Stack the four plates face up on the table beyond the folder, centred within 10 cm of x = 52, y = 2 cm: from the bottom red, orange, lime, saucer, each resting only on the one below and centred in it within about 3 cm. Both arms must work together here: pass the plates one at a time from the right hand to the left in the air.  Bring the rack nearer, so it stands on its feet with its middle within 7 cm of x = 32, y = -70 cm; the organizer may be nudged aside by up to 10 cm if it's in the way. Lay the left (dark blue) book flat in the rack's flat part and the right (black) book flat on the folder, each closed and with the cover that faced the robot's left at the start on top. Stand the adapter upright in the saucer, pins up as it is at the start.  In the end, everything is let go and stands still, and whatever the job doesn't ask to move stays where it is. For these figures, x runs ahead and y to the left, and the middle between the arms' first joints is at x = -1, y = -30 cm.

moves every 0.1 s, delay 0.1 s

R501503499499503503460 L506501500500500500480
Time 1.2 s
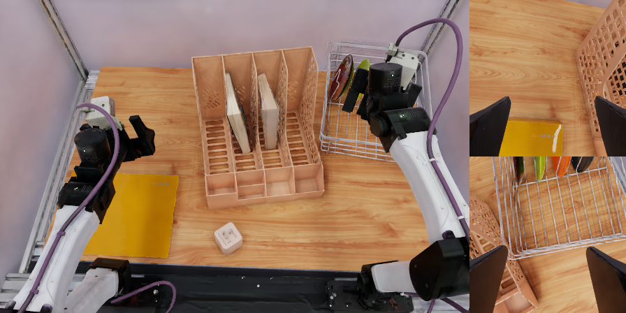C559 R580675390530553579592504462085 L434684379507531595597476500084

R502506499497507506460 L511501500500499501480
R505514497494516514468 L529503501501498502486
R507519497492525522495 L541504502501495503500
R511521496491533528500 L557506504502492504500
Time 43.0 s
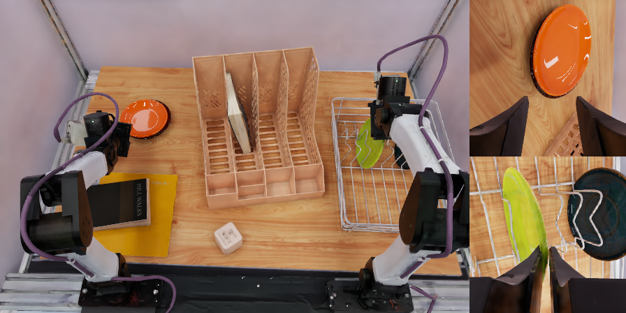C559 R598710391530579554595474485007 L417718401483562577524427564046

R505426498 L576470430499525494500
R505419495 L574474428497524494500
R500426476 L570477428496523494500
R497434458496499503495 L568479428495522494500
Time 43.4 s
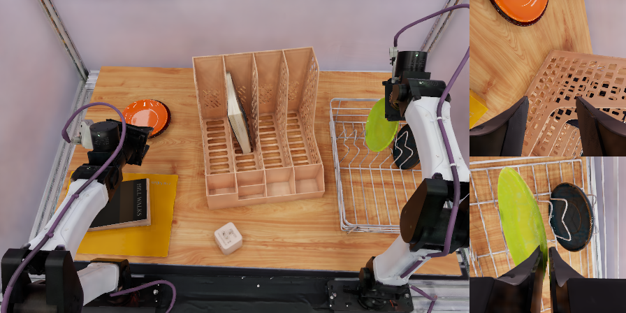C559 R601688393531576557595474482006 L439699385505554584534420549046

R478452442494498512495 L566480429495521494500
R460460432494498521495 L564477431495520494500
R433475436497497533495 L561469436497518495500
R413488444498497542495 L557463440499515496500
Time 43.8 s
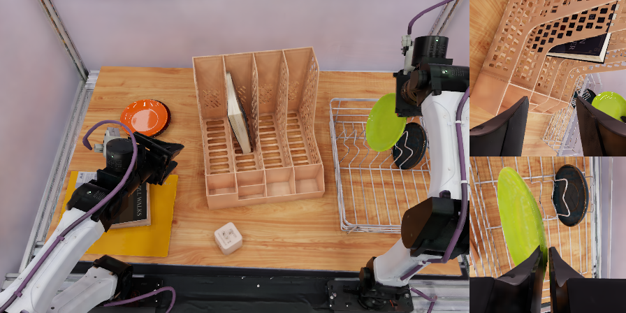C559 R596675382522581555598484485006 L462688364531550581540416537046

R401500454499497549495 L549467448500512497500
R392510459497496553495 L540474455500509498500
R391510463497497555495 L523485471499503500500
R392502469499498555495 L513492482499500501500
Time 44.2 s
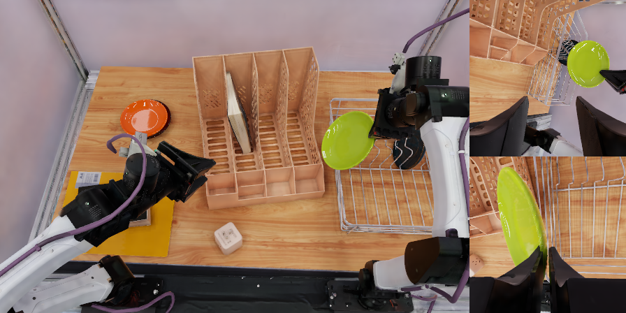C559 R571678368486584552596523488006 L481674346551544574540412525046

R392495474502499556495 L503498493499498502500
R393489476503499556495 L499505498499497503500
R405485482504500552495 L497508499499498503500
R417479487504500547495 L498507498499499503500
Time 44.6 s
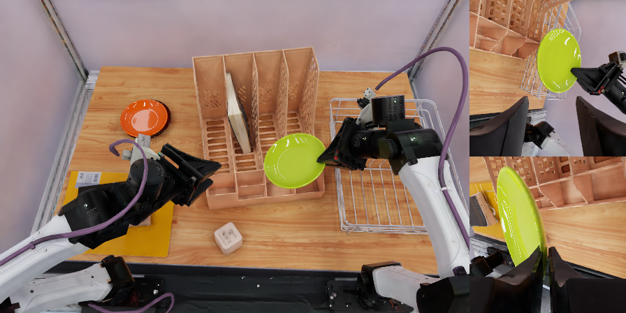C559 R542686357449571549576563487006 L483670343551543574538411525046

R439473497505501538495 L498507498499500503500
R455471502505501529495 L499507498499500503500
R472470505506501520495 L499506497
R483473503506500514495 L499505498
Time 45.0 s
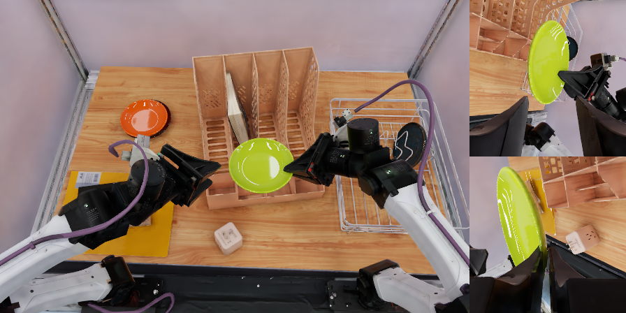C559 R525687354432553550554583486006 L483671343550544575539411525046

R489477500505499510495 L499504499
R492481498504499507495 L499503500
R493484497503498506495 L499503500
R493486496503498505495 L500502500
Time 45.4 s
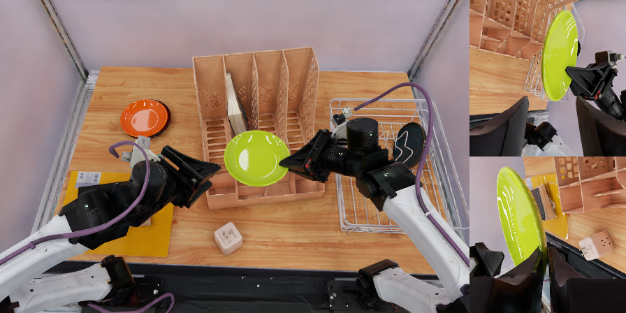C559 R524684356429547553548587487006 L483671343550544574540412525046

R494488496502498504495 L500502500
R495492496502498503495 L500503500
R498496498
L500502500
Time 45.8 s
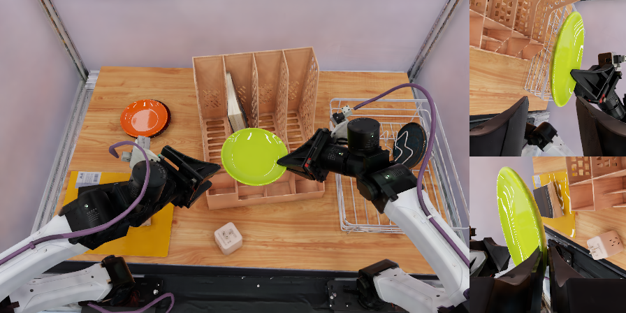C559 R522681355427543553545589490006 L482672343550544574540412525046

L500502500
R501502501 L500503500
R501502501 L500502500
R501502501
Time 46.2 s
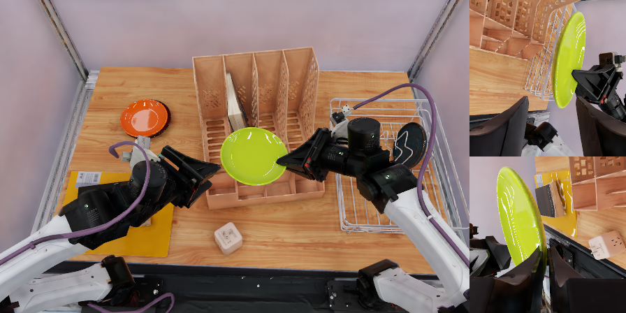C559 R522680354426542552544589490006 L482672343550544574540412526046

R501502501
R501502501
R501502501
R501502501
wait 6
L507501504499500503500
L513503509498500506500
L522509515499500506500
L529509520500500504500
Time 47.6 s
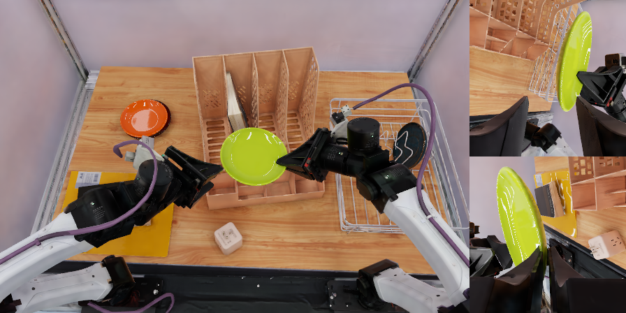C559 R522680354426543552544589490006 L484675344548549573544415528046

L526504518
L523497516504500497500
L515489511505500495500
L509488507505500496500
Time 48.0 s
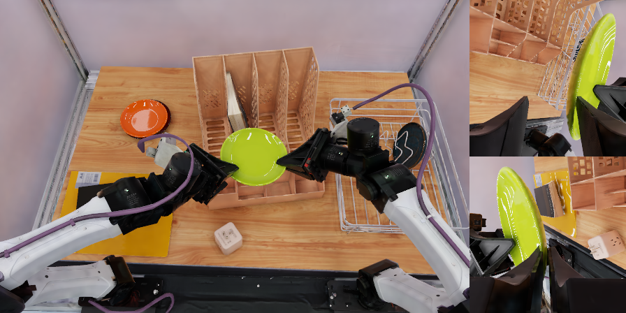C559 R522681354426543552545589490006 L492682349545554571549419531046

L505488504504500497460
L502490503503500498460
L501491502503500499465
R500497500 L497496500502500501494
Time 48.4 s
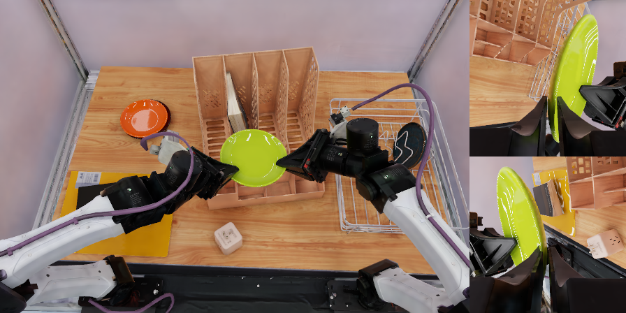C559 R521681354426544551545589490006 L494680350547550573545416529006

R500497500 L497496500502500501494
R500497500 L497496500502500501494
R500497500 L497496500
R500497500 L497496500
R500497500 L497496500
R500497500 L497496500
R500497501 L497497500
R500498501 L498498500
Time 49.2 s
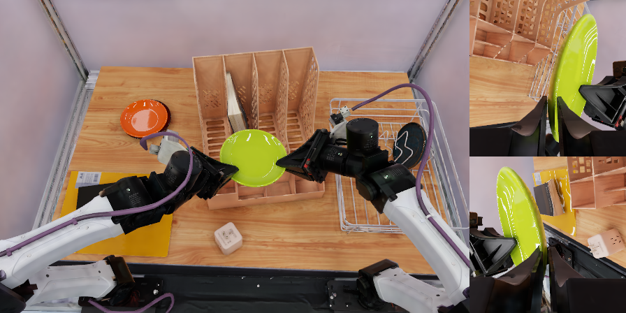C559 R521681354426543551545589489006 L494679350547550573546416528006

R501498501 L498498501
R501498501 L498499501
L498499501
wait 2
R501499501500500499531
R501499501500500499531
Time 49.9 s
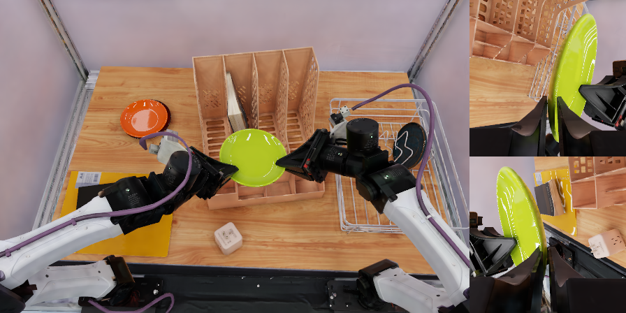C559 R521681354426543551544589490007 L493679349547549573546416527006

R501500501500501499527
R501502501 L504496500
R501504500 L506495500499500496494
R501504500 L506494500499500496494
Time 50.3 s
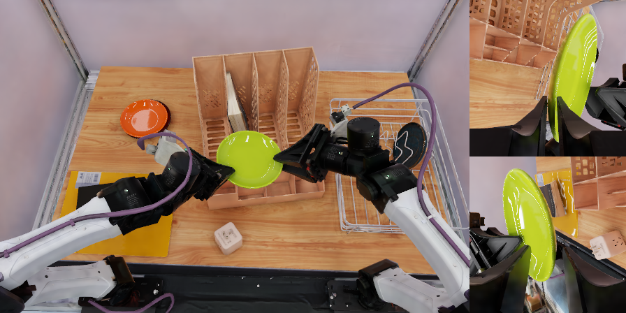C559 R521680354426542552544589491036 L492680349545551574549417527006

R500504499 L506494501499500496494
R500504499 L505494501500500496494
R500503499 L505495501500500497494
R507499498 L497497503500499497494
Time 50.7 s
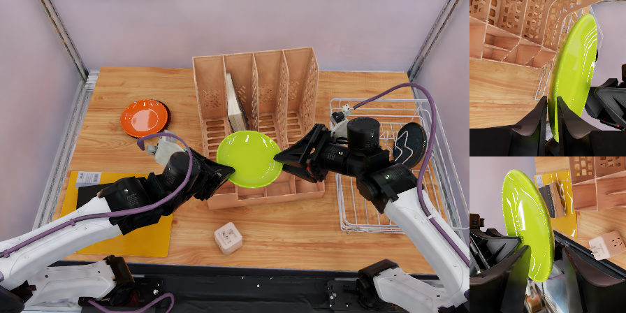C559 R521680354426543553545589490036 L492680349545551574549417528006

R514495497 L489501506500497498494
R533490498500499497500 L466509512500493499494
R546485497501498494500 L444518518499488499494
R560494503500497484500 L423530521498484501494
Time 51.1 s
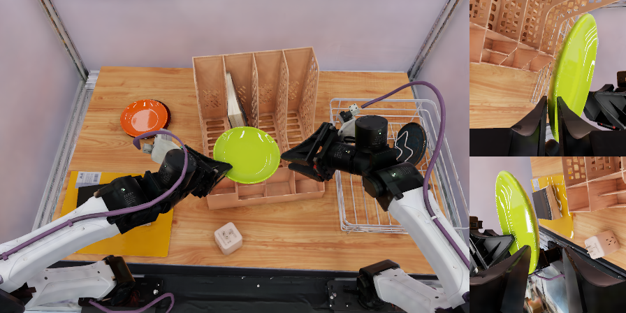C559 R528679356430545555546588487036 L488679352542550576545416530006

R566509507499496474500 L416538521497484503494
R569525512495495466500 L417542519497486504494
R572536514493495462500 L420545518496488504494
R576540514492496460500 L426545520496490504494
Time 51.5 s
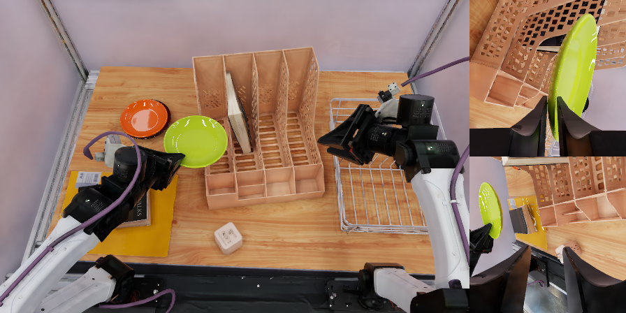C559 R550676363444558559564576487036 L458686362521550584533415541006

R579536514494497459500 L431542523496492503494
R582532517496497458500 L442539536498493502494
R583530520496498457500 L449537550499493502494
R585530523496499457500 L464537567500493501494
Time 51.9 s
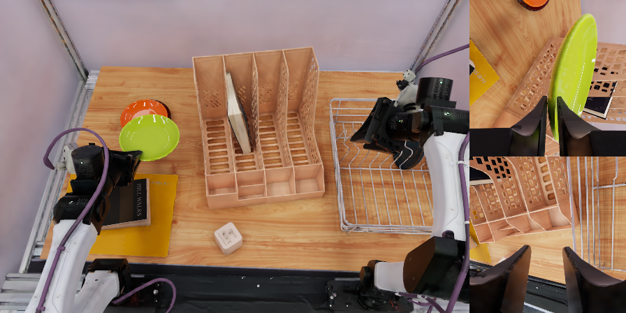C559 R570684370466575557585550484036 L433695370502553585525417550006

R587528525496501457500 L473532578502492501494
R589525528497501457500 L477523584506492502494
R591522532499502456500 L475508589511490503494
R585517533501502459500 L476502583514492503494
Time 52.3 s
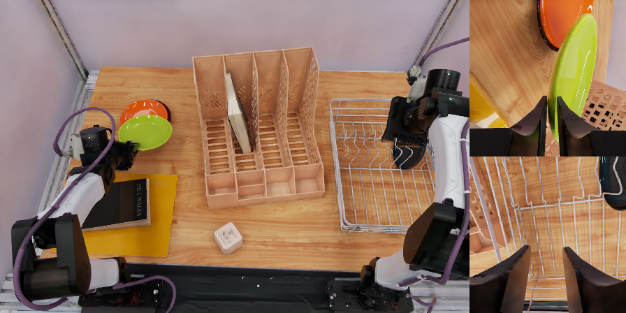C559 R596694377501586551598509482036 L424716392495564577520425563006

R579513532502502461500 L479509571512494502494
R562509525502501470500 L484510548509496501494
R547508518501501477500 L487507533507497501494
R530507510500501485500 L489497519506498501494
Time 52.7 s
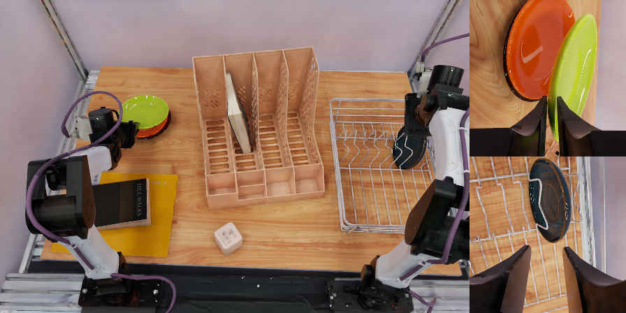C559 R614697385527581552596479482036 L420722411491559580518422560006

R518506505500501491500 L492491512506498501494
R511506502500501495500 L493490507505499501494
R507508500 L495494503503499501494
R506509499 L495496502
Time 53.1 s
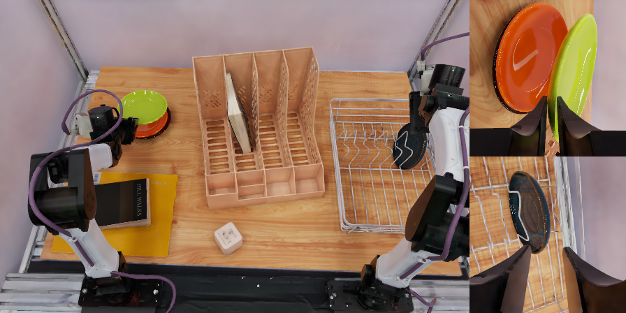C559 R620697387536577553593468482036 L418722416490556582517419557006

R505509498 L495497501
R504507498 L495497501
R503504500 L497498501
R502502501 L499498500
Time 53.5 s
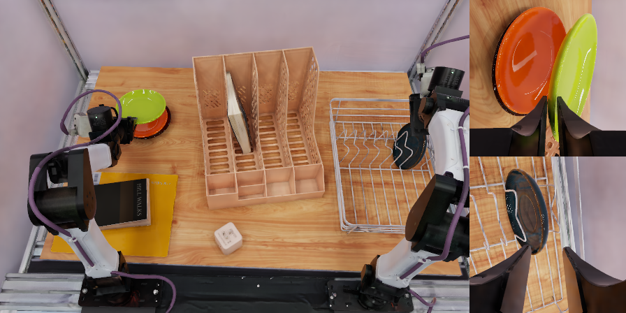C559 R621698387537577552593467482036 L417722416489555583517419556006

R500502501
hold
hold
hold
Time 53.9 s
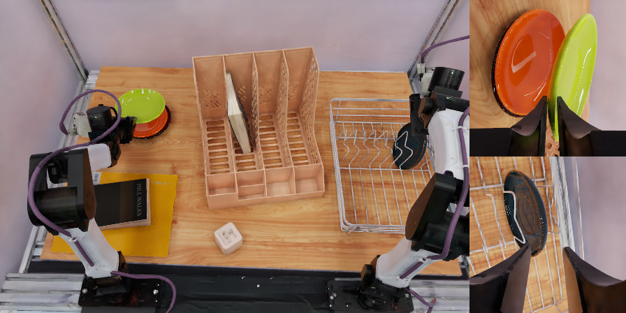C559 R622699387538577552592467481036 L417722416489555583517419556006

hold
R501511500 L500506500
R502521501 L500512500
R507533504 L499524499499502500494
R512539508 L498537498498502500494
R514534512 L498541495496503500494
